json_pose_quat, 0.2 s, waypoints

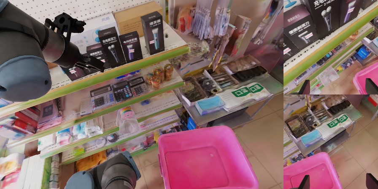R 378 -357 142, 49 -1 -87, 2 -100 2, 88. L 371 352 140, 48 0 -88, -2 -100 -1, 88. Camera 71 3 468, 53 31 -79, 31 -94 -16
{"right": {"position": [0.378, -0.357, 0.142], "rotation": [0.007, 0.967, 0.012, 0.255], "gripper": 0.088}, "left": {"position": [0.371, 0.352, 0.140], "rotation": [0.003, -0.968, 0.010, -0.249], "gripper": 0.088}}

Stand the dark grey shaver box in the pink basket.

{"left": {"position": [0.387, 0.353, 0.159], "rotation": [-0.002, -0.970, 0.039, -0.240]}}
